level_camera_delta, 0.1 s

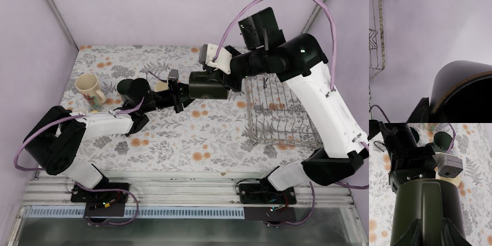R 73 472 421, -65 69 32, 13 -32 94, 14. L 52 570 447, 97 -11 22, -12 -99 2, 9. Camera 846, 1 87 50, 100 -1 0

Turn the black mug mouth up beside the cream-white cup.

R503463498512497542486 L482497502504501542491
